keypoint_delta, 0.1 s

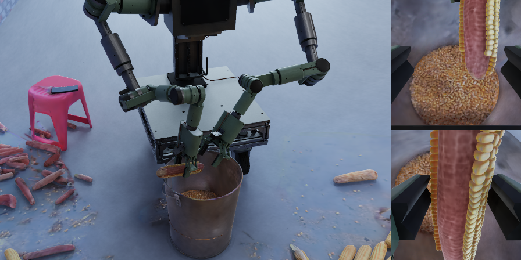R -50 1004 1205, -19 98 1, -60 -12 79, 46. L 43 988 1243, -54 75 -38, -61 -4 79, 71. Base. Camera 1392, 0 56 83, 100 0 0

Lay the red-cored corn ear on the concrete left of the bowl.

R497500506482494526536507454 L486512513491487483487484491 B500500501
